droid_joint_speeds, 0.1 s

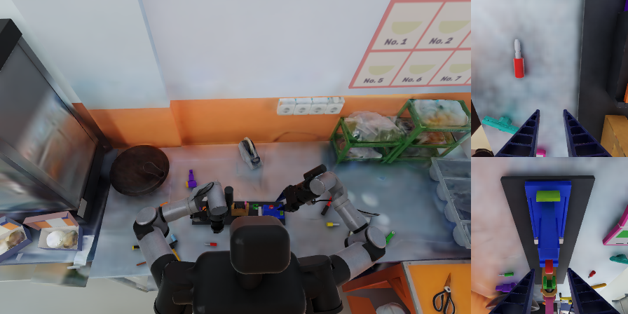R joints -37 -63 20 -101 -96 81 33, 364 -184 120, 2 49 -87, -100 4 0, 39. L joints -64 44 -51 -114 78 103 -73, 281 97 85, -11 4 -99, 99 -9 -12, 29. Camera -100 49 1320, 53 -3 -85, -5 -100 1

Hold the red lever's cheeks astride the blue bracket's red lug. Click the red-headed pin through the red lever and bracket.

[-0.10, -0.26, 0.05, -0.13, 0.24, 0.25, -0.27, 0.72, -0.19, -0.44, -0.60, -0.02, -0.12, 0.40, -0.60, 0.72]
